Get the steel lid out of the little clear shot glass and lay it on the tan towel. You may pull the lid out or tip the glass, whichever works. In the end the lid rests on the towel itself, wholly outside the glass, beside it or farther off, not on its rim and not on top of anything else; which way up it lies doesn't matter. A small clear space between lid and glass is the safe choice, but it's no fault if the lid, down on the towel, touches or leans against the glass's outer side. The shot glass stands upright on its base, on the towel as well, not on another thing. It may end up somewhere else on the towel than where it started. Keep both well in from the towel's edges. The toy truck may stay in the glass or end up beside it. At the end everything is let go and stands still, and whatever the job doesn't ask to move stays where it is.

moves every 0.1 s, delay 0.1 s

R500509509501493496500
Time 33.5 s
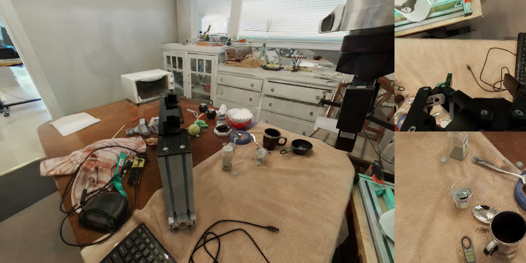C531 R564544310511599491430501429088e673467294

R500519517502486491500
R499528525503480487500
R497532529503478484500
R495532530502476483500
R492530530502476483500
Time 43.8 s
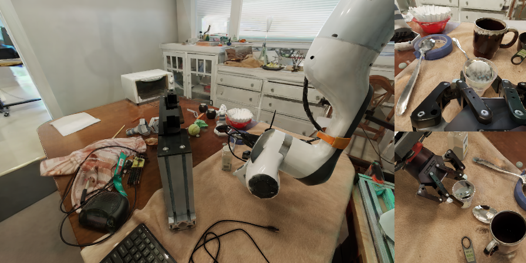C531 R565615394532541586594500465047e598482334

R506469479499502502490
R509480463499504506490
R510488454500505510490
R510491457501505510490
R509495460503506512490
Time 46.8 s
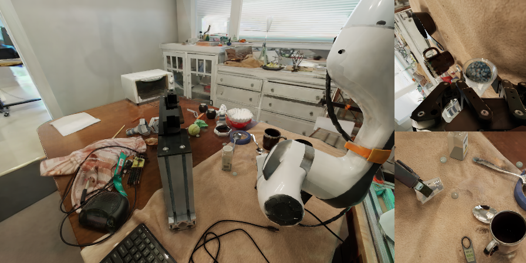C531 R565617371530547583440577478047e599478324

R506493495519529549490
R506492495516525541490
R506492495517527545490
R506493495512519532490
R506493495508513521490
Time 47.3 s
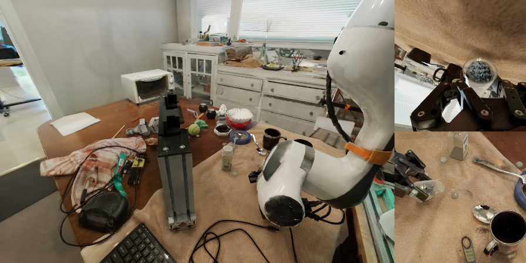C531 R565617371530547583407535514047e599478323

R506493495504507509490
R506493495502504504490
R506493495
R506493495
R505493495
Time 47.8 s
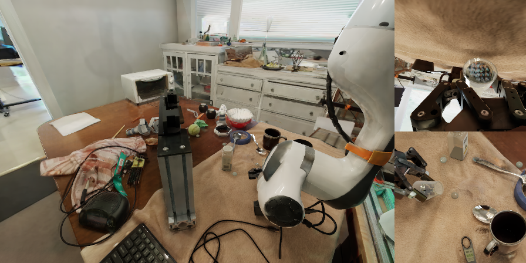C531 R565617371531547583405522523047e599478323

R504493497
R503493499
R503495500
R502497501
hold
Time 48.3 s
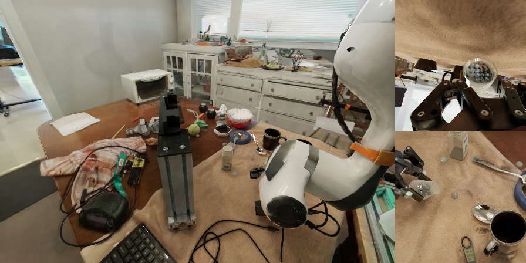C531 R566615370531547583405521524047e600477321

hold
hold
hold
hold
hold
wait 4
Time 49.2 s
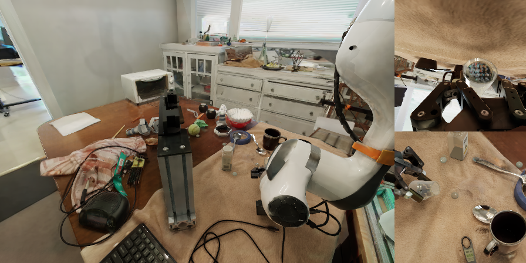C531 R567615370531547583405521524047e601477321

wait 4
R499501500492489480490
R499501500486479463490
R499501500486480465490
R499501500484476458490
R499501500482473452490
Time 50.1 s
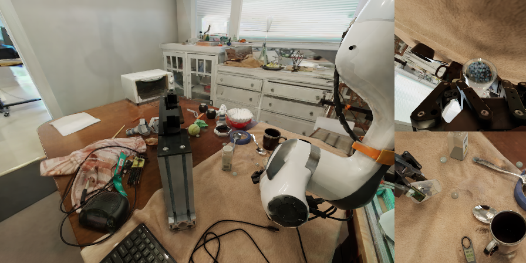C531 R567615370531547583414550504047e601477321

R498501500485477461490
R498501500483475456490
R498501500482472451490
R498501500485477460490
R498500500484474455490
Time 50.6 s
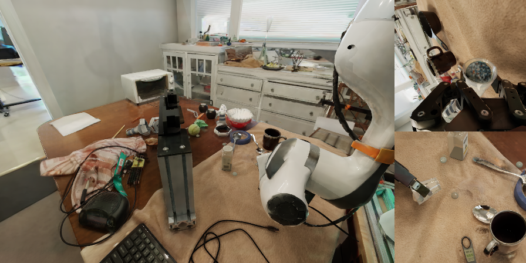C531 R567615370531548582459585467047e601477322

R499500500482472451490
R499500501486477460490
R499499501499497495490
R498499501511514525490
R498499501513517530490
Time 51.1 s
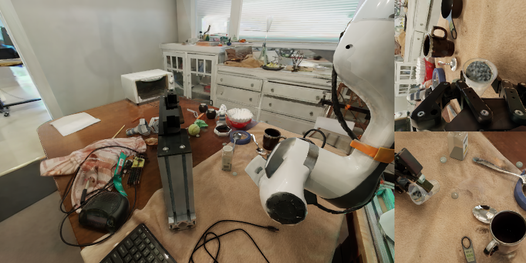C531 R567615370532548582502586449047e601477323

R499499500518524541490
R499499500520528549490
R499499500517523541490
R499499500519526546490
R499499500521529551490
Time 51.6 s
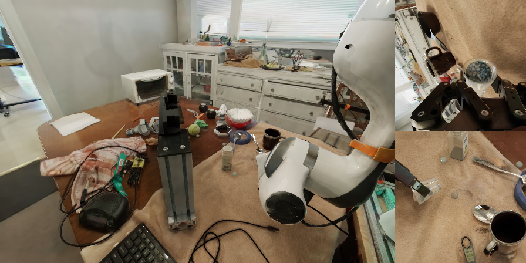C531 R567615370532548582448581473047e601477323

R499499500518523542490
R499499499519526547490
R499500499521530553490
R499500499517523543490
R499500498511515527490
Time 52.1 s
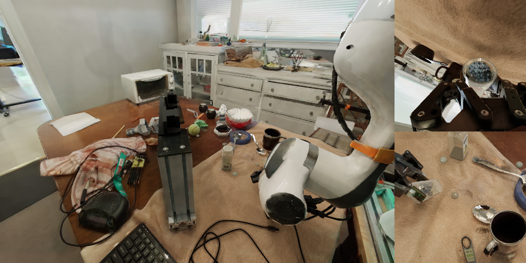C531 R567615370532547582409540513047e601477322

R499501498506507514490
R500501498503503508490
R500501499502502505490
R500501499501501503490
hold
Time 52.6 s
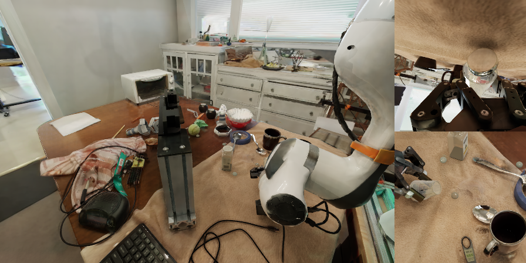C531 R566615370532547582405523523047e601477321

R500501498
R501501499
R501501499
R502501500
hold
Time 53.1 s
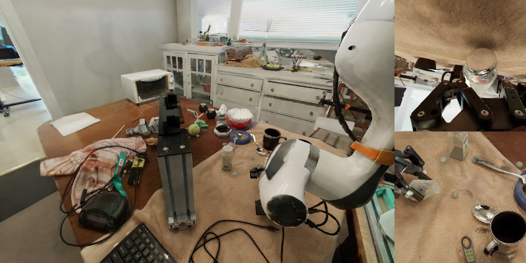C531 R566615370531547583405521523047e601477321

hold
hold
hold
hold
hold
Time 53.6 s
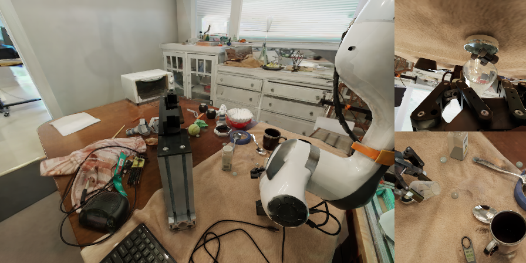C531 R567615370531547582405522523047e601477321

R500498508500499499490
R501497515499498497490
R501488518497495491490
R500480518494491486490
R499476514492488482490
R498473510491487480490
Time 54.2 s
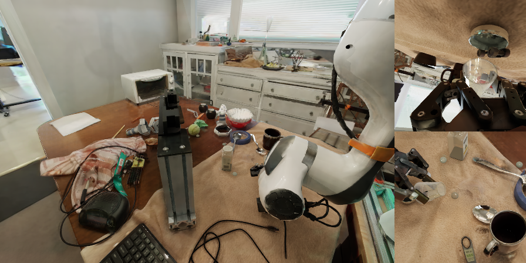C531 R567614373533547582407531520047e602476322

R499478506486479466490
R500485503481471453490
R502490502478466442490
R502494501476464438490
R501495501476464438490
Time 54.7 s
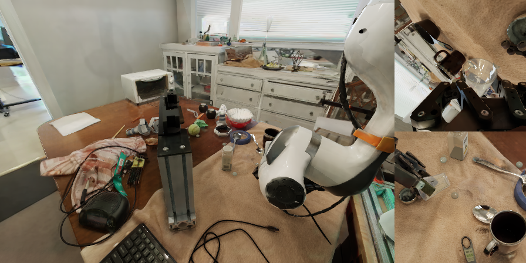C531 R567609375532547583432572485047e606473321

R500495502482473453490
R500494502482472452490
R500494502480470448490
R500494502478466441490
R500494502477464437490
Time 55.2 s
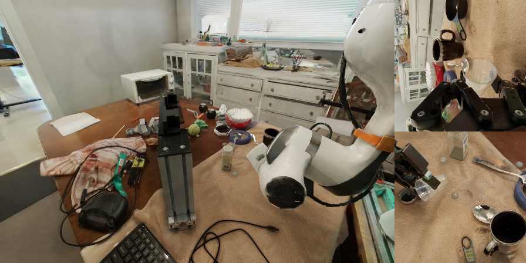C531 R567609375531548582502586449047e606473322

R500493502477464437490
R500493502484473453490
R491493494489480464490
R483493485492484472490
R473494475494486474490
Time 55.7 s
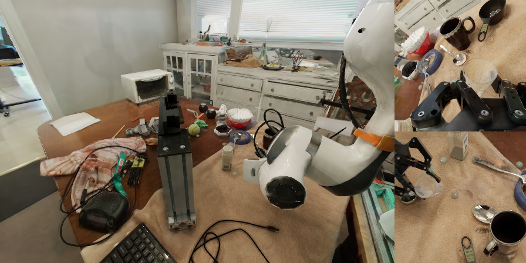C531 R566609374531548582567550445047e606474322

R468497470495488475490
R472499475497491480490
R474504478497492481490
R478506482497492481490
R482506486498493482490
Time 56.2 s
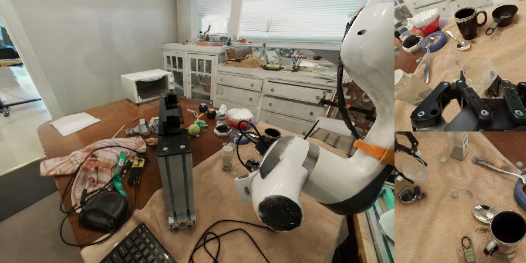C531 R558609364529548583585526455047e601476321

R485508489498493482490
R488508491498493482490
R491508493498493482490
R493504496499496487490
R494503498501498492490
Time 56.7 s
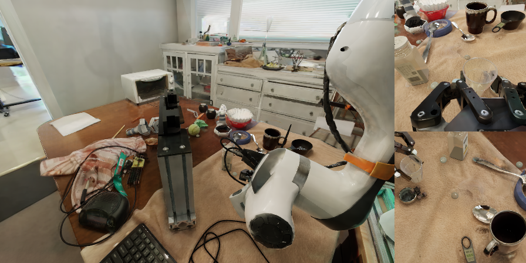C531 R554614361529547583593507463047e596481321

R494503499502499495490
R495503500502500497490
R494504500502500497490
R494504500503500498490
R494502500503500498490
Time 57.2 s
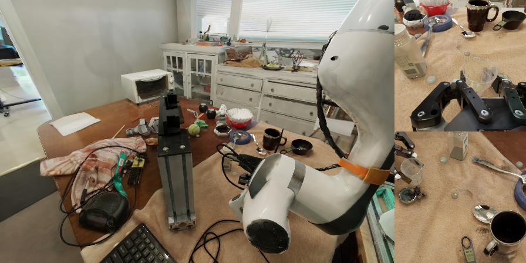C531 R554616360531546583593502464047e593483321

R494502500
R494502500
R494502501
R494502501
R495502500
